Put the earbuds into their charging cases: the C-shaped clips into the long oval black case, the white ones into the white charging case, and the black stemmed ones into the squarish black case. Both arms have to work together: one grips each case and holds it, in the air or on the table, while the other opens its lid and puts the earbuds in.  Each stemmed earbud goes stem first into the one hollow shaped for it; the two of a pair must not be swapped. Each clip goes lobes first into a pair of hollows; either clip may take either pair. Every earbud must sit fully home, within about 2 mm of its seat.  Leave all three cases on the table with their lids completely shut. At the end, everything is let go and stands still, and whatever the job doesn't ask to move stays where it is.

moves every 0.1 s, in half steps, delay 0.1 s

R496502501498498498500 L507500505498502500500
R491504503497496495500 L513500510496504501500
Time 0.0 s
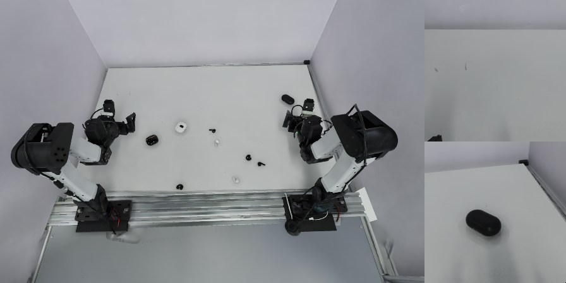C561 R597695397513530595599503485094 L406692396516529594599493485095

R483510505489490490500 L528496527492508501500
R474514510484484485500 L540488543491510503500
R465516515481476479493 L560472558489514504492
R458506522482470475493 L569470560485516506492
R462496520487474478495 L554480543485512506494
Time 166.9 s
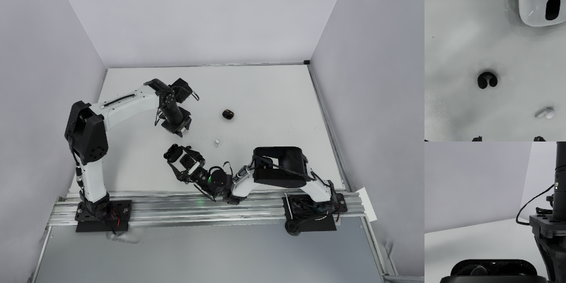C561 R468675339424484564565487574068 L473691371520598498561490579038

R497492491 L487552494488490500500
R497494491 L488544498490490500500
R497496493 L490540500492492501500
R497500493 L488538500491494503500
R498506498 L488538500491494503500
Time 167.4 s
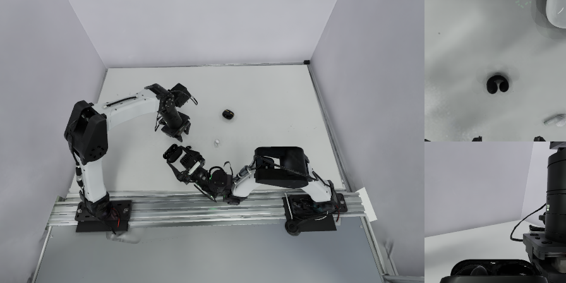C561 R468673338424483563565489575068 L472696368522597492558494581038

R498510500 L486540500491494503500
R498510502 L484542497491494505500
R500506502 L486540500493494505500
R500504502 L488534502495496505500
L489530506495496505500
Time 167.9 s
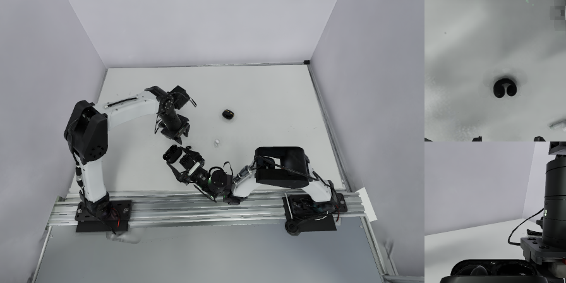C561 R468674337423485562564488576068 L471698367522597490556496582038

L489528506495496505500
L489528506495496505500
L489528506497498506500
L489526506497498506500
L491518503
L494508501
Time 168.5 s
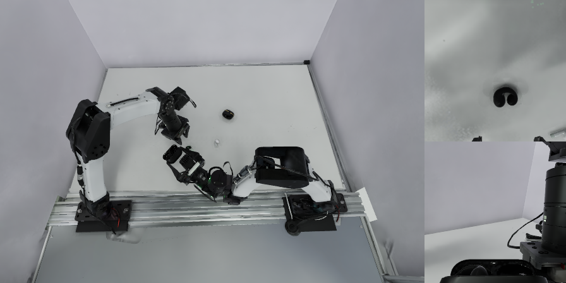C561 R468674337423485562564488576068 L470701368522597488555498583038

L496502501
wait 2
L500506498
L505512495
L511526494
L515538494
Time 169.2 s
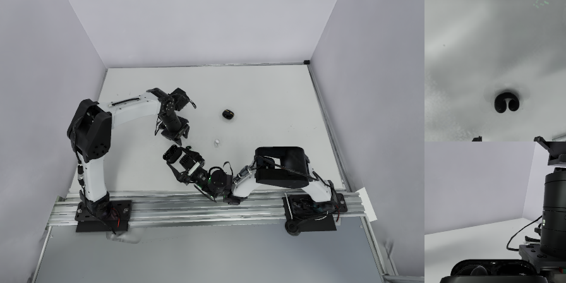C561 R468674337423485562564488576068 L470703367521597488555498583038

L519544493
L519542495
L521534495
L521522497
L516518499
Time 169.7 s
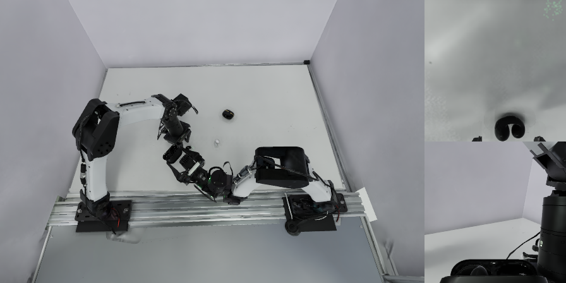C561 R468674337423485562564488576068 L471711367521597488555499584038

L512518498
L513520496
L511520494
L511518494
L511514494
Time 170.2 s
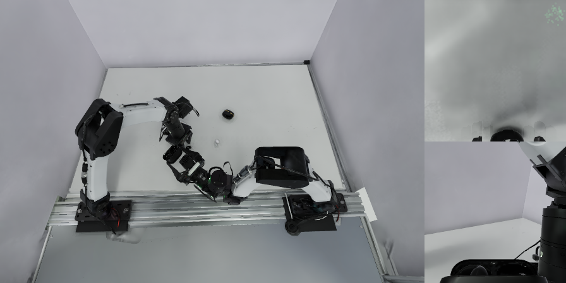C561 R468674337423485562564488576068 L472714367521597488554498584038

L511510496
L509506495
L509504495
L507502493
L507502493
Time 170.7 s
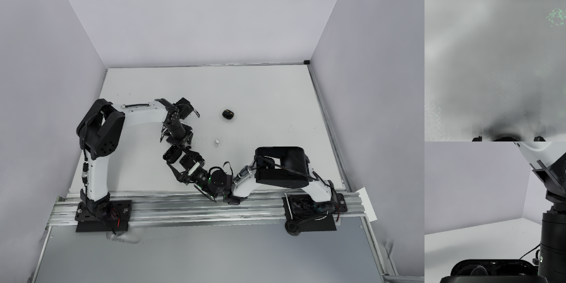C561 R468674337423485562564488576068 L473715367522597489554498584038

L507502493
L505502495
L503502496
hold
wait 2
L500500500500502500483
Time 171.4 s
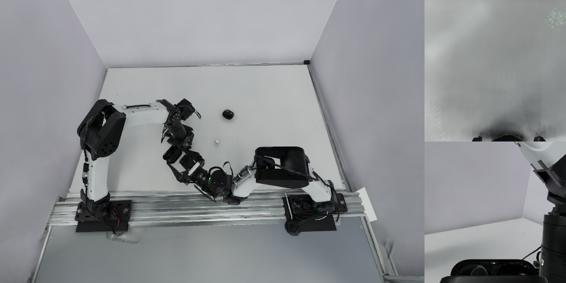C561 R468674337423485562564488576068 L473715366521597489555498584038

L500500500500502500483
L500500500500502500488
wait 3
L500494500500500500506
L500488500
L498472502
L497456504502500500500
L487426508508496503500
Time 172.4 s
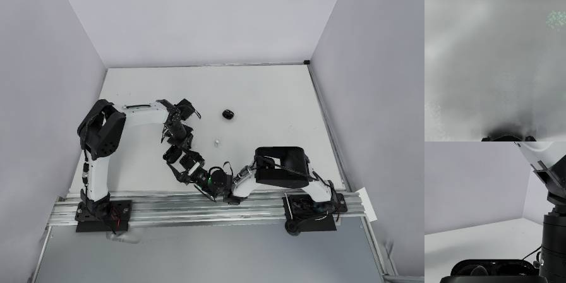C561 R468674337423485562564488576068 L473715365520597488555499584025

L481396515514494504500
L468366523523490506500
L457342526531486507500
L447338518535484512500
L436344508536484516500
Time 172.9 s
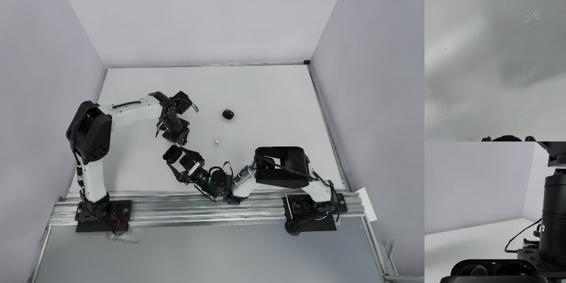C561 R468674337423485562564488576068 L468698368516599499553492585025

L439360490533488520500
L444372473533492521500
L461386451530502525500
L476394433530510525500
L485406431530514525500
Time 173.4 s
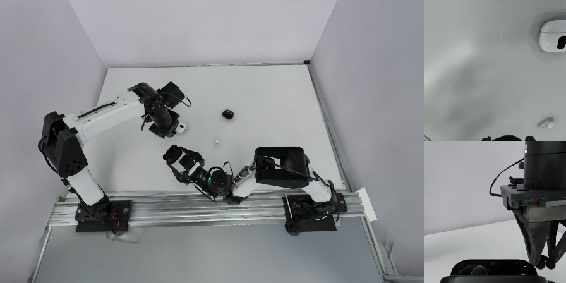C561 R468674337423485562564488576068 L462678362504599516555484582025

L486420437527514523500
L482430450525510518500
L480444474520504511500
L483452481519502509500
L486454484519502505500
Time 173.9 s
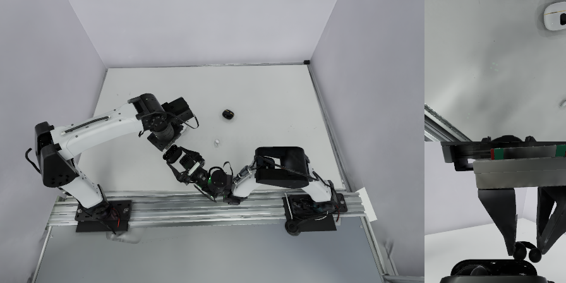C561 R468674337423485562564488576068 L463671350495597525566484573025

L491456480517504505500
L495456481518504501500
L491460491514500500500
L491466492512498498500
L493470495512498498500
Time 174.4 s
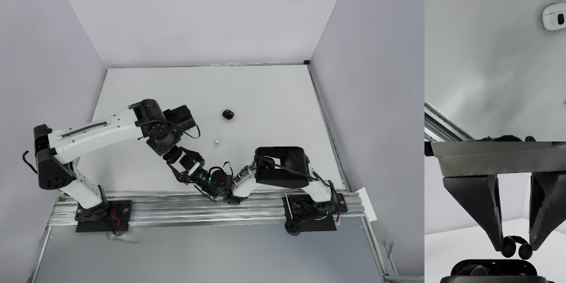C561 R468674337423485562564488576068 L463669346492595530570484570025

L497472493512500498500
L495472495511498498500
L494476497511498498500
L494480501509496497500
L491480503509496497500
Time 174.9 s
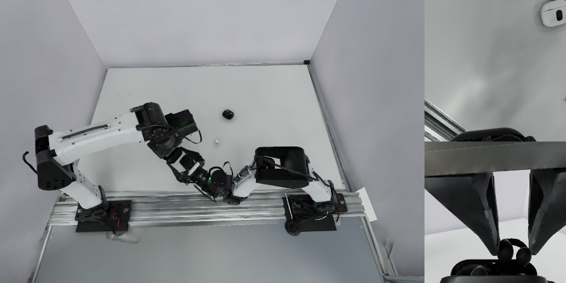C561 R468674337423485562564488576068 L464669344492594532571482569025

L491480503509496497500
L491480505509496497500
L491480505507496497500
L489480504507498497500
L489480504507498497500
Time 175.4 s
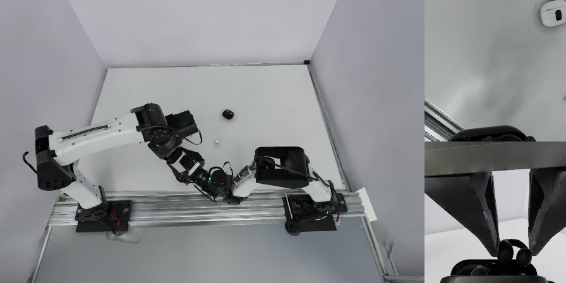C561 R468674337423485562564488576068 L465669344492594533570482569025

L491482505507498497500
L491484503
L493492503
L496500501
hold
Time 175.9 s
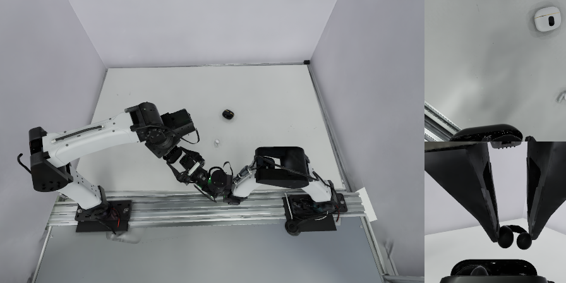C561 R468674337423485562564488576068 L463666345493593536569479569025

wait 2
L503506496502498502500
L507510495504496501500
L511514492
L514520490
L517522493
L519522495
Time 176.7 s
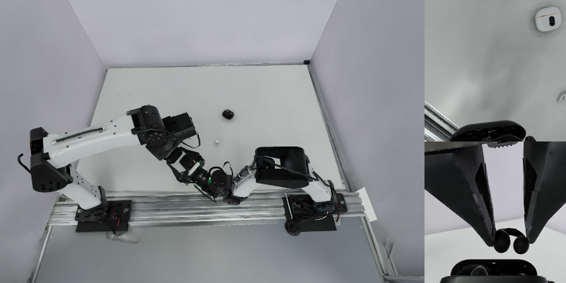C561 R468674337423485562564488576068 L464667343493593537568478569025

L518520499
L518522499
L518522499
L518522499
L518522499
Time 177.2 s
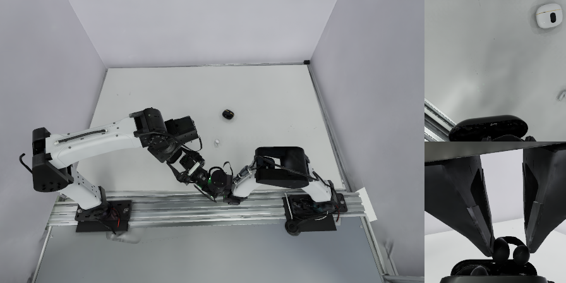C561 R468674337423485562564488576068 L465668342493592538568477570025

L516520499
L515518496
L514518498
L514518500
L514518502
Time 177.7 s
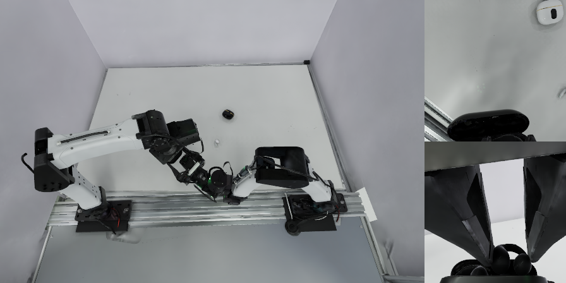C561 R468674337423485562564488576068 L466669341493592538568477570025

L512518504
L512516504
L512516504
L512514502
L510514502
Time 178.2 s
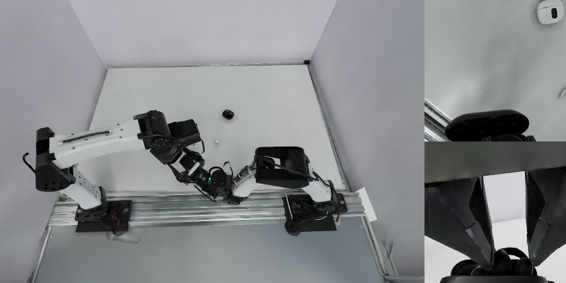C561 R468674337423485562564488576068 L467670341493592538568477570025

L506510501
L502504500
hold
hold
hold
L500500498498500500514
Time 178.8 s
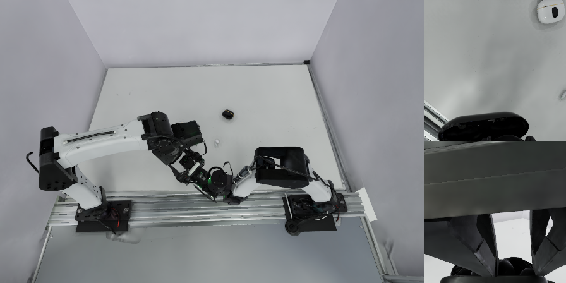C561 R468674337423485562564488576068 L468671342492592538568477570025

L500500498498500500508
L500500498498500500505
L499502496
L499502496
L499502496
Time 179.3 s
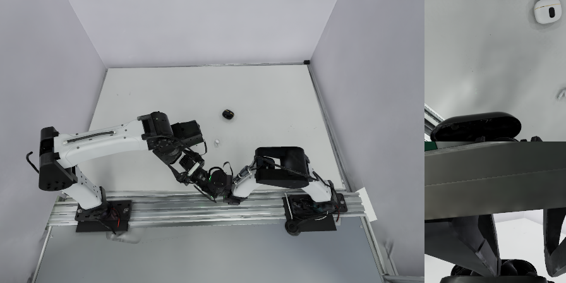C561 R468674337423485562563487576068 L468671342493592539568476569034

L499502496
L496500497
L494498501
R509498506498500502490 L494488499
R520496511495500503490 L495480495
R544492515491496505490 L491470492496500501500
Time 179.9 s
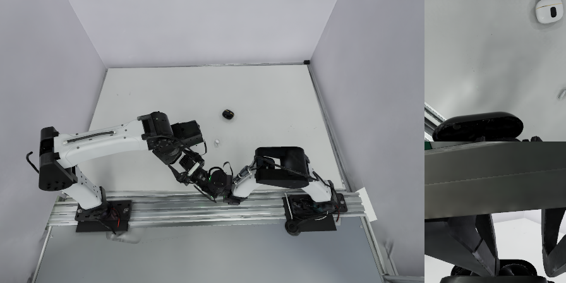C561 R468674337423485561563487577068 L468671342492592538568477570033

R564486520487494508490 L489462494496500501500
R579472525482492511490 L486468498488498500500
R581460523479492517490 L484482501480496499500
R565466512483490516490 L476502508466492497494
R546476505486490512490 L473514514459494493494
